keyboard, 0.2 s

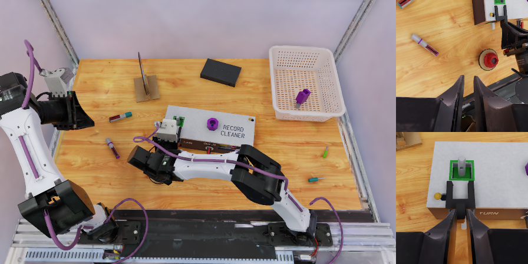R -89 860 470, 14 28 95, 99 -1 -14, 12. L -313 687 430, 50 67 55, 87 -41 -28, 13. Camera 974, 0 87 50, 100 0 0

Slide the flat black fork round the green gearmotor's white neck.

R> x12 L> x1
